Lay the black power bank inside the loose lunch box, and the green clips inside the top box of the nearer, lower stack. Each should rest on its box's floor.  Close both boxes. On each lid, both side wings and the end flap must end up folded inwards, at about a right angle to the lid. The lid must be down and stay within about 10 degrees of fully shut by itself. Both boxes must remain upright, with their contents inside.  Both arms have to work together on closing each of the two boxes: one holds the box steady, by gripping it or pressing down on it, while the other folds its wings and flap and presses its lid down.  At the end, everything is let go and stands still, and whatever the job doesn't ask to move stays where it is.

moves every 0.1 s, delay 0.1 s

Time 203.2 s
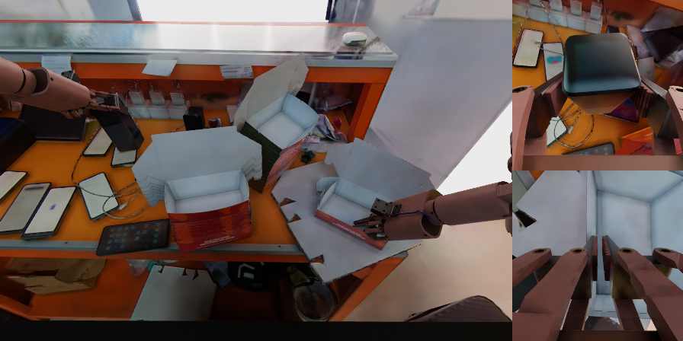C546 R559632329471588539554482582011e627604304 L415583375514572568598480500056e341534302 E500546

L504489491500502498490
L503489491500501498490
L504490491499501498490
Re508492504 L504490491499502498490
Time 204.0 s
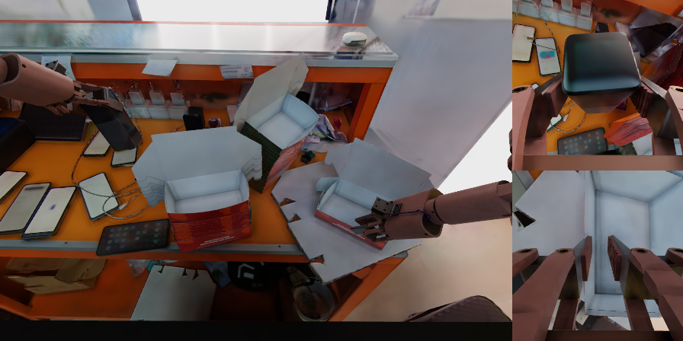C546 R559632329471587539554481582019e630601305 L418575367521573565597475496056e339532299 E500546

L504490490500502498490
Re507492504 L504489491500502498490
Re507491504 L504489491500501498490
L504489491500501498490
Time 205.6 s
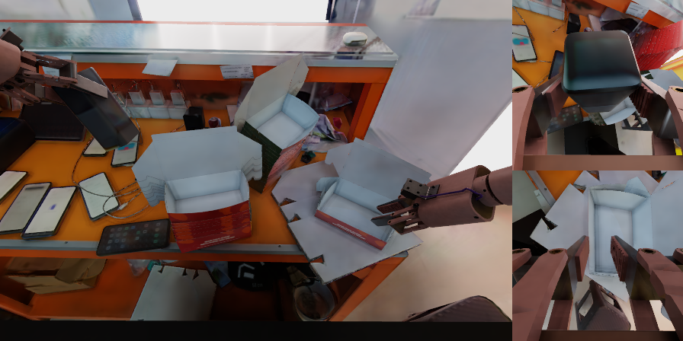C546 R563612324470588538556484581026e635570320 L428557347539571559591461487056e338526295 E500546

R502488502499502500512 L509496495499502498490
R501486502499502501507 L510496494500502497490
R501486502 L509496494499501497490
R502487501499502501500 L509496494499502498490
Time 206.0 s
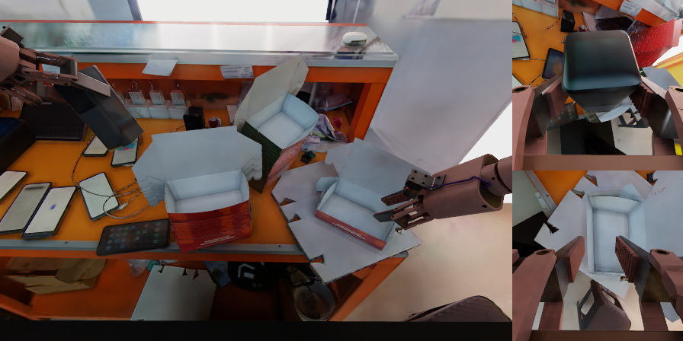C546 R564607324470588537557485581036e636565321 L431555345543570557589457485056e339526296 E500546

R501487501 L509496494500502498490
R501486502499502501500 L509496495500502497490
R501490501e506487499 L507497496
R501490501499502501512e506487498 L508498496499501498490
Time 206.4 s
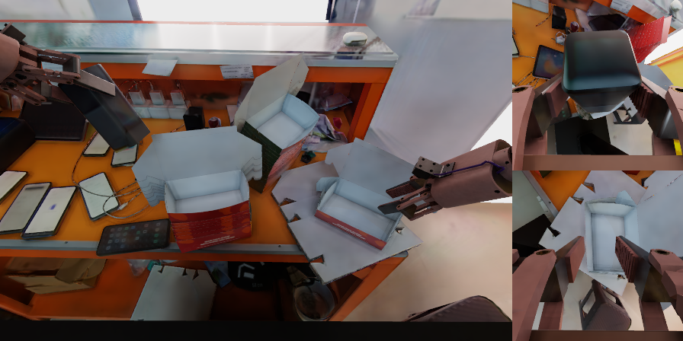C546 R564601325470588537559486580036e636560322 L435554342547569555587454483056e339525296 E500546

R502488502499502501512 L512499496499502497490
R501486502499502501507 L512499496499502497490
R501486501 L511499496499502498490
R501486501499502501500 L512499497499502498490
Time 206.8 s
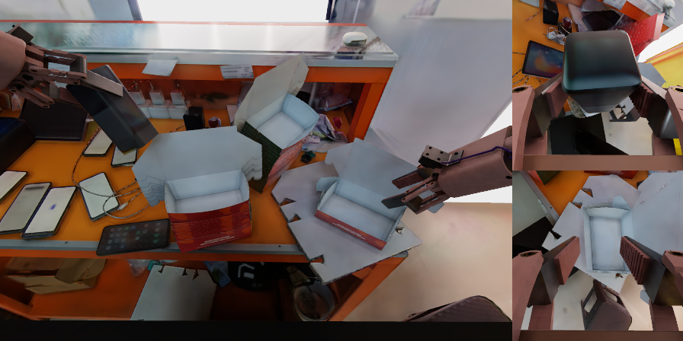C546 R565596326470588537560488579047e637556322 L440554341551568553585451482056e340525297 E500546

R501487502 L512500496499502497490
R501487502499502501500 L512500496499502497490
R501490501 L509499498
R501490501499502501512 L510500498500501498490
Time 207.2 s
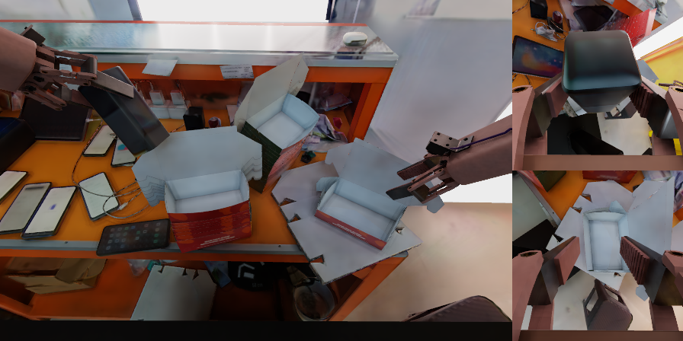C546 R565591326469588536562489578047e636552322 L445553339555567550583447480056e341525298 E500546

R501487501499502501512 L513500497500502497490
R501486502499502501508 L513501497499502498490
R501486502 L513501497499502498490
R501486501499502501500 L513502497499502497490
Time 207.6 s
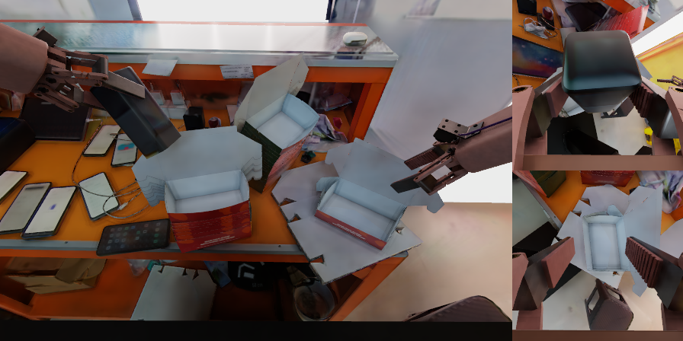C546 R565585327469588536564491577058e635549322 L451553338559565549580444478056e343525300 E500546

R500486501499502502500e504488497 L513502497499502497490
R500487502e504488497 L513501497499502498490
R502490502499502501500 L510501498
R501490501499502501512 L510501498499501498490
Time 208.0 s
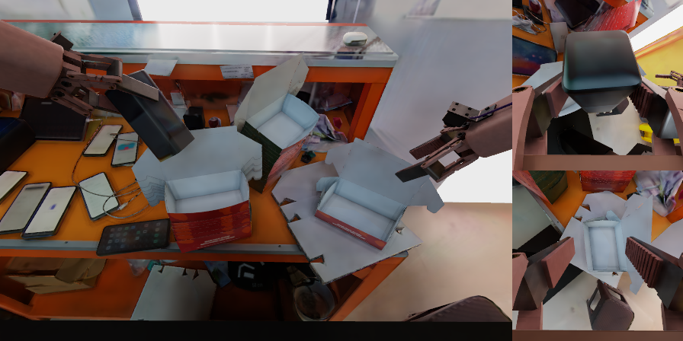C546 R565579328468588535565493576058e636545322 L456554337562563546577441476056e344525302 E500546

R501487501499502501512 L512501498499502497490
R501486501499502501507 L513501498499502497490
R501486502499502501500 L513501497499502497490
R500486502499502501500 L513502497499502498490
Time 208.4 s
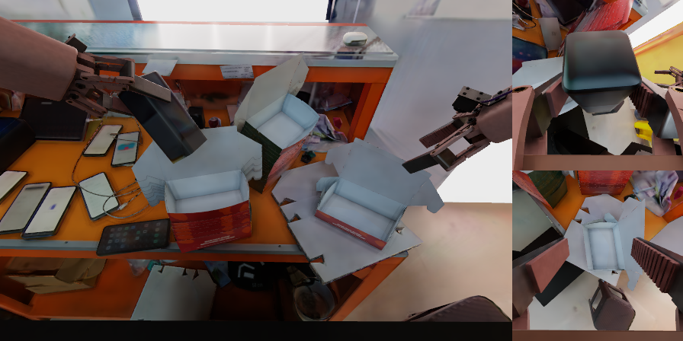C546 R566574329468588535566494575069e635541322 L462554336566561543574437475056e346525303 E500546

R500486501499502501500 L513502497499502498490
R501486501499502501500e506486494 L513501497499502497490
R501490502e508487493 L510501498
R502490502499503501512 L510502499499501499490
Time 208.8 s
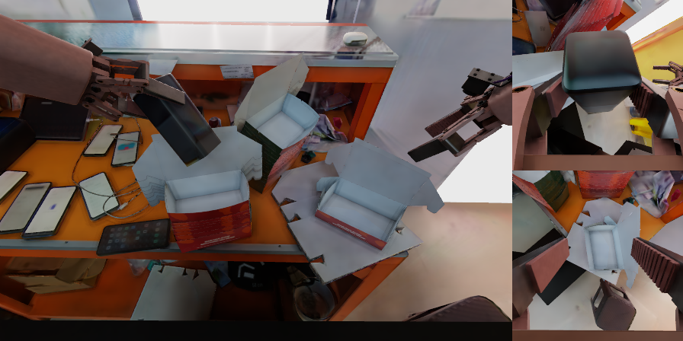C546 R566568329468588535567496574069e635537321 L467554334570559541571435474056e348526305 E500546

R501487502499503501512 L513501499499502498490
R500486502499502501508 L513502499499502497490
R500486501 L513502499499502497490
R501486501499502502500e506487493 L513502499499502498490
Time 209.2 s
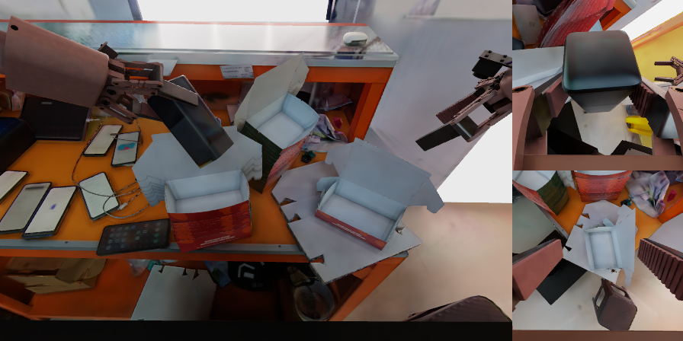C546 R566563330468588534569497572080e634533320 L472555334573557538568432472056e350526307 E500546

R501486502499503502500e507487492 L513502498499502498490
R502486503499503501500 L513502498499502497490
R501489502 L510502499
R500495500 L510502500500501499490
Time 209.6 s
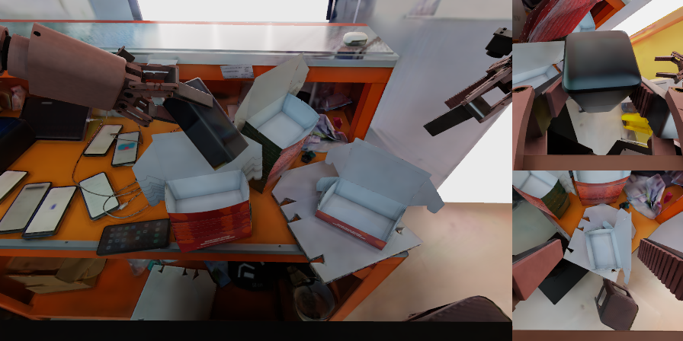C546 R567557331467588534570499571080e635529319 L478556333576555535564429471056e353527310 E500546

L513501500500502498490
Re509495493 L514502500499502498490
Re510494493 L514503500
R502500501 L513502500499501498490
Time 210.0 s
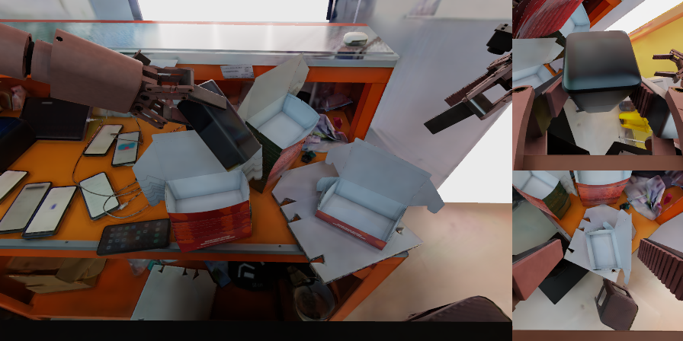C546 R567557330467588534570499571080e636528318 L484556334578553533562427470056e356528312 E500546

L514502500499502498490
L514503500499501498490
L509501500
L508502501500501499490
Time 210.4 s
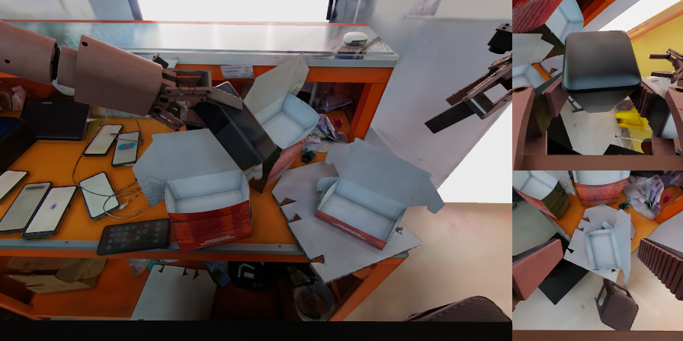C546 R567557331467588534571499571080e636528317 L489557334580551531559425470056e360529315 E500546

L512502501
L514503501499501499490
Re505496496 L514502501
Re505496496 L513503502499501499490
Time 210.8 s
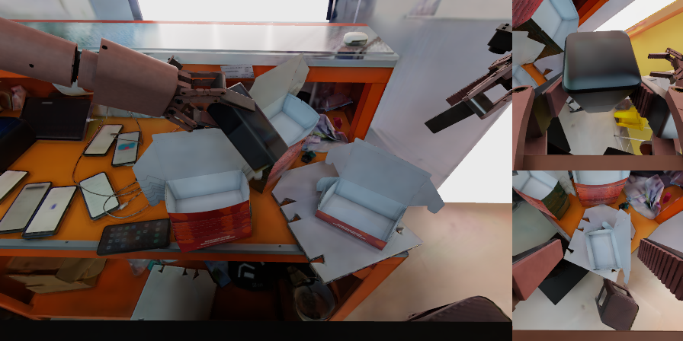C546 R567557331467588534571500571080e637527317 L494558334581550530558424470056e363530317 E500546

L514502501499502498490
L513502502
L509502501
L510502501499501499490
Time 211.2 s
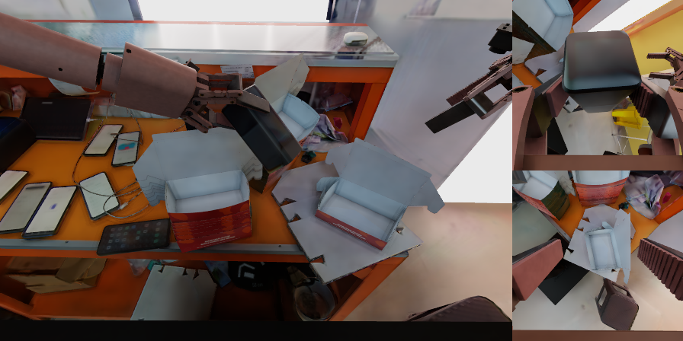C546 R567557331467588534571500570080e638527316 L500559335583549528556423469056e367531319 E500546

L512502502499501498490
L513503503
L513503502500501499490
L513502502500502498490
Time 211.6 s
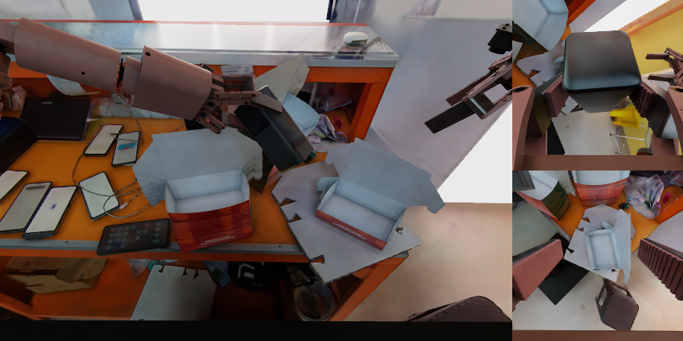C546 R567557331467588534571500570080e638527316 L505560336584547527554422469056e371532321 E500546

L513503503
L513503503499501499490
L510501501
L510502502499501499490
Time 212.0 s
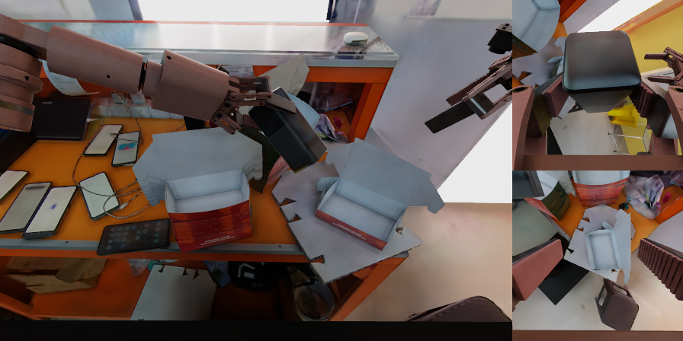C546 R567557331467588534571500571080e638527316 L510561337585546525552420469056e375534323 E500546

L513502502
L513503502500501498490
L513502502
L513504502499501499490
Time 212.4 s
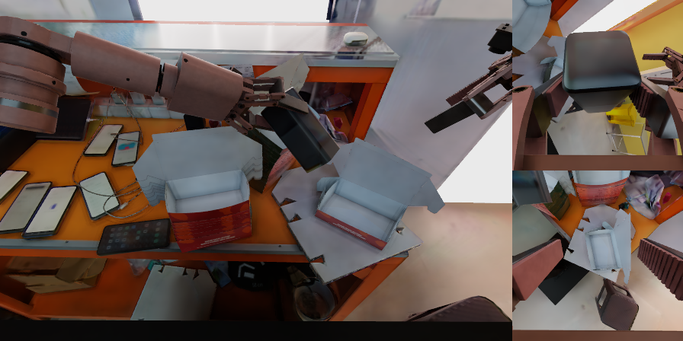C546 R567557331467588534571500571080e638527316 L516562338587544523550419468056e379536324 E500546

L514502502
L513502503499501498490
L510502501
L510503501
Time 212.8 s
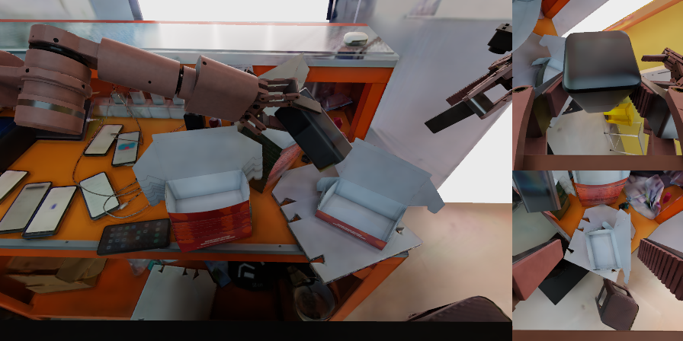C546 R567557331467588534571500571080e638527316 L521563339588542522547418468056e384537325 E500546

L513502502499501499490
L513502502
L513502503499501498490
Re503497497 L514502502
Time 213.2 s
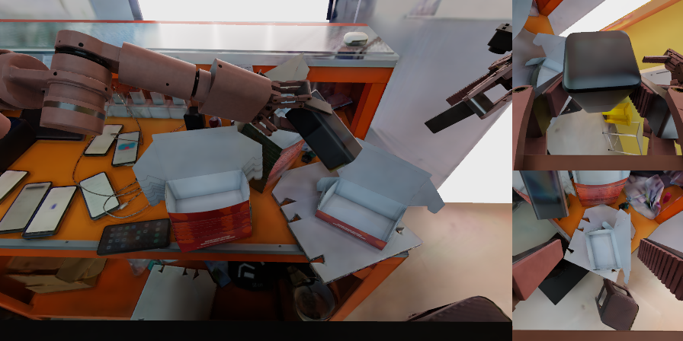C546 R567557331467588534571500571080e638527316 L527564340589541520545417468056e388539326 E500546

Re503497497 L513503503500501499490
L513502502500502498490
L510502502
L510502501
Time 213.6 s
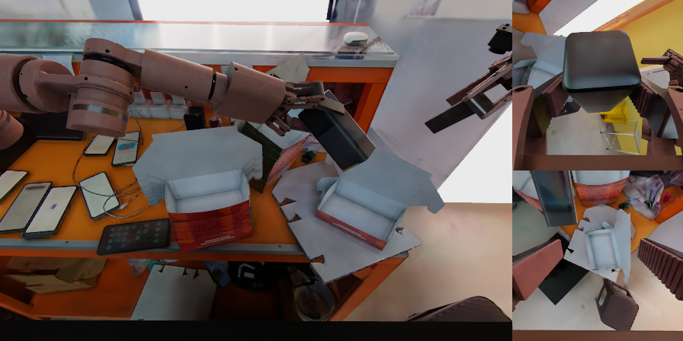C546 R567557331467588534571499571080e639526315 L532564342590539518543416467056e391541326 E500546

L512502502499501499490
L513502502
L513502502499501498490
L514502502
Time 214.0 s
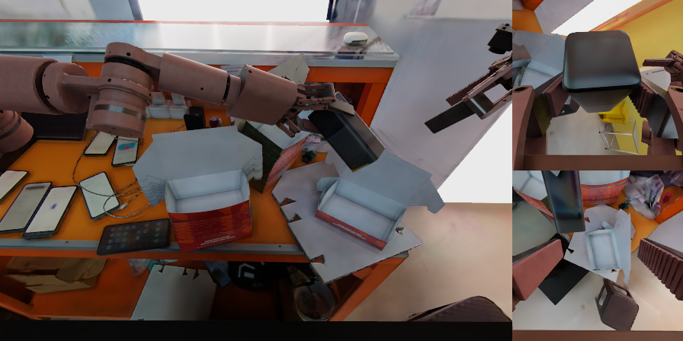C546 R567557331467588534571500570080e639526315 L537566343591537517541415468056e396541326 E500546

L513503503499501499490
L513502502
L510501502500501499490
L509501501
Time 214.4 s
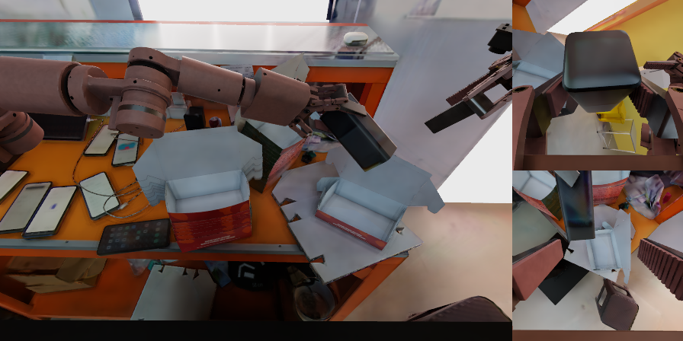C546 R567557331467588534571500570080e639526315 L543567344592536515539414468056e401542326 E500546

L509501501499500499490
L509501501
L508501501500501499490
L507501501
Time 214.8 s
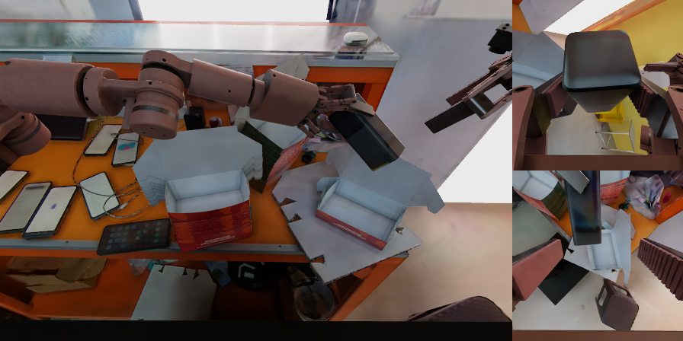C546 R567557331467588534571500570080e639526315 L547567345593535514538413468056e404542326 E500546

L506501501
L506500501500501499490
L505500501
L504501501
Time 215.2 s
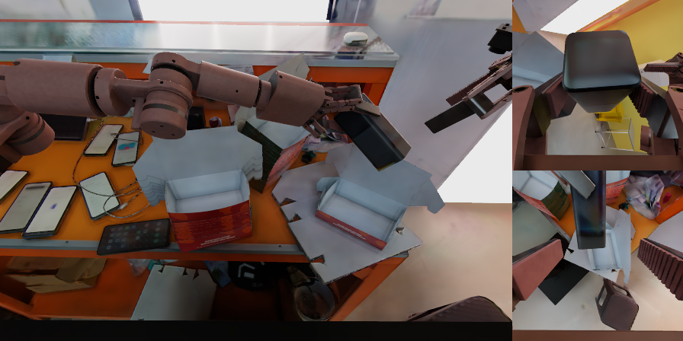C546 R567557331467588534571500571080e639526315 L549568345593534513536413467056e407542326 E500546

L504501500
L504500500499500499490
L504500501
L503500501
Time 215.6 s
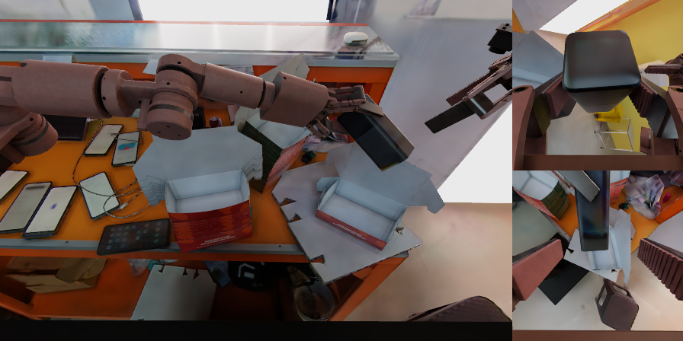C546 R567557331467588534571500571080e639526315 L551568345593533513536412468056e408542325 E500546

L503500500
L503500500
L502500500
L502500500
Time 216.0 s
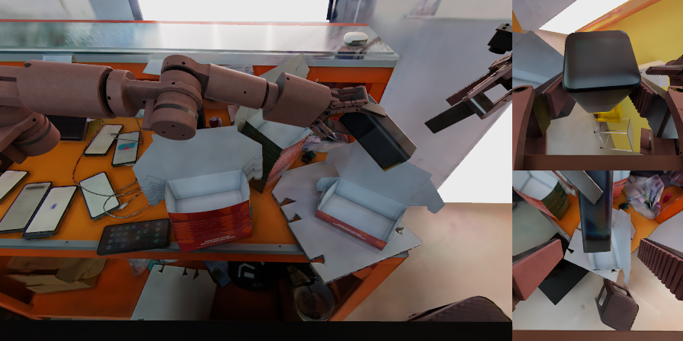C546 R567557331467588534571500571080e639526315 L552569346593533513536412468056e409542325 E500546

L503500500500501499490
L503499500
L502500501
L502500501
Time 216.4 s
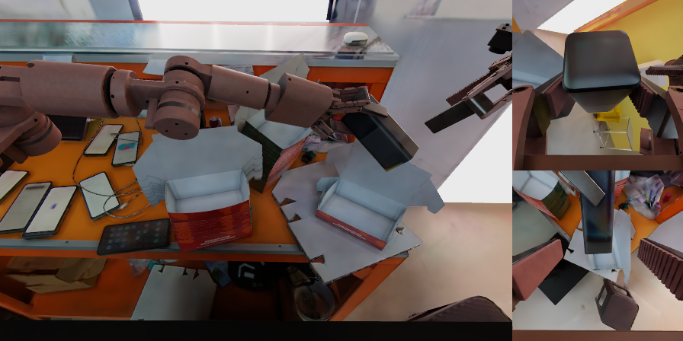C546 R567557331467588534571500571080e639526315 L553569346594532512535412468056e410542325 E500546

L502500500
L502499500
L503499500
L502500500
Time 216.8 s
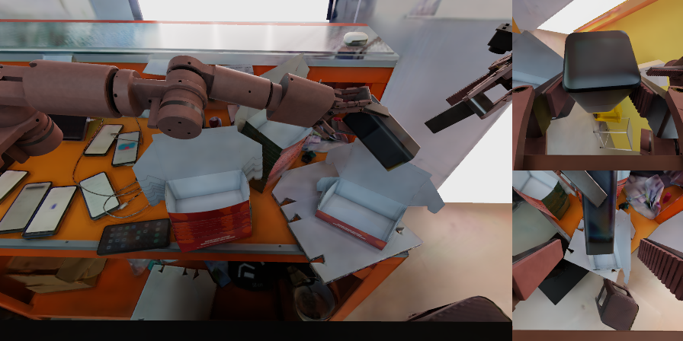C546 R567557331467588534571500571080e639526315 L554569346594532512535412468056e411542325 E500546

hold
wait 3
R498505502
R496510505
R496512506
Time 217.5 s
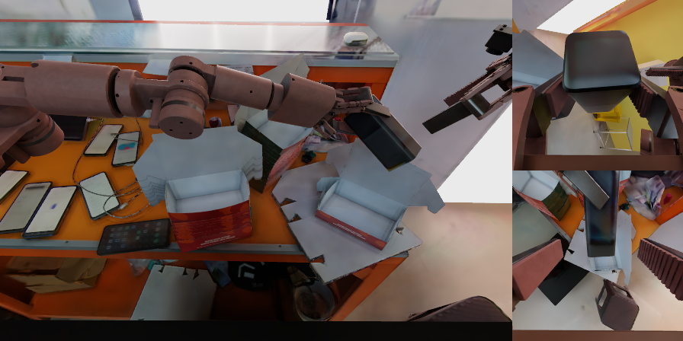C546 R566558331466588534571500571080e639527315 L554569346594532512534412467056e412542325 E500546

R495512505
R496512504
R496512505
R496511505
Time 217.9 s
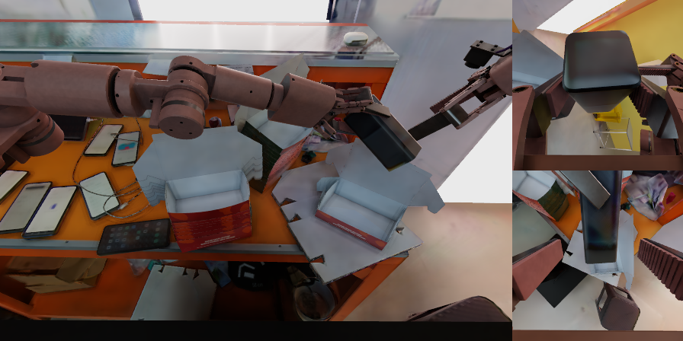C546 R564563334467588534571500571080e639530316 L554569346594532512534412468056e412542325 E500546

R496510504
R497509504
R497508503
R497508503
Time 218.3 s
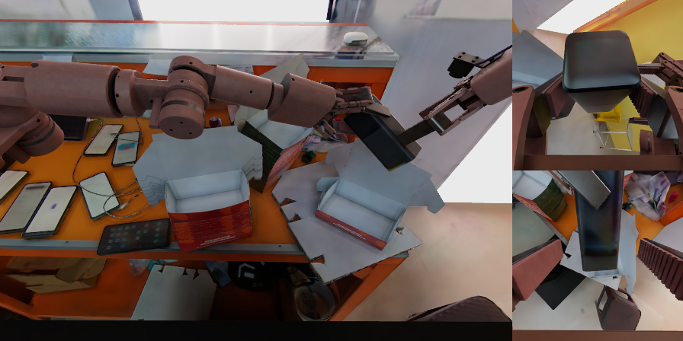C546 R563567336467588534571500570080e639532317 L554569346594532512534412468056e412542325 E500546

R498506502
R498505502
R498505503
R498505502
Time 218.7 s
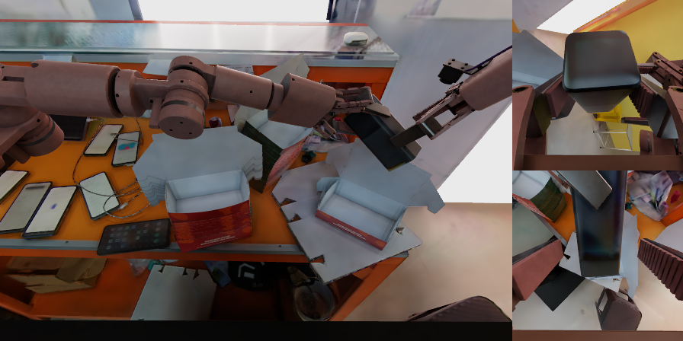C546 R562569337467588534571500570080e639534318 L554569346594532512534412468056e412542324 E500546

R498505502
R499505502
R499504501
R499503501
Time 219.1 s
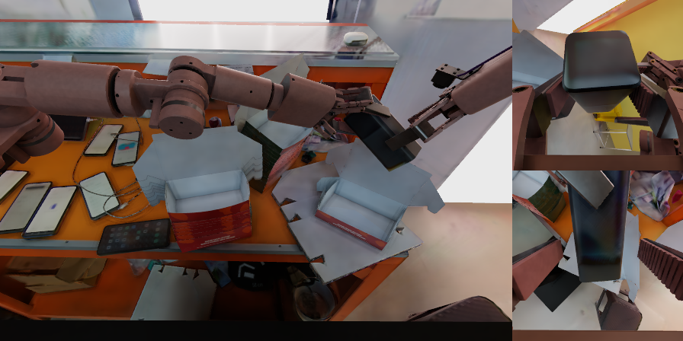C546 R561571338467588534571500570080e639535318 L554569346594532512534412468056e412542324 E500546

R499503501
R499503501
R499503501
R499503501
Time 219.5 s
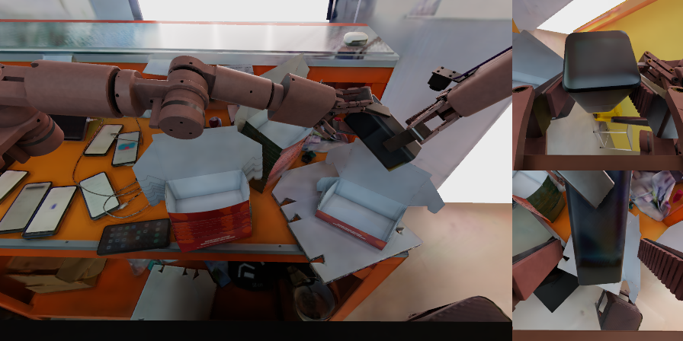C546 R560572338467588534571500570080e639536318 L554569346594532512534412468056e412542324 E500546

R499502501
R499502501
R499502501
R499502501
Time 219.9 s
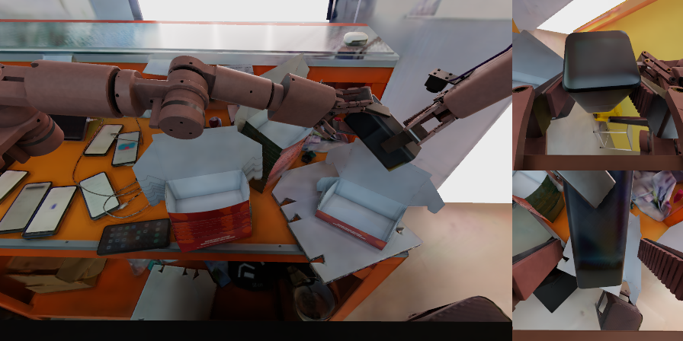C546 R560573339467588534571500570080e639536318 L554569346594532512534412468056e412542324 E500546

R499502501
R500502501
R500502501
R499502501
